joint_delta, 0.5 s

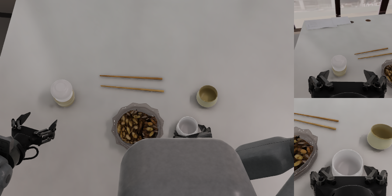R joints 11 45 -104 109 96 21 48, 452 -141 24, 67 17 -72, 26 -97 0, 89. L joints 104 -36 -56 -127 -51 34 2, 416 325 227, 78 -23 -58, -29 -96 -1, 89. Camera -45 6 1373, 42 0 -91, -1 -100 0

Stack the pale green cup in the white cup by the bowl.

R590384470627475446511501
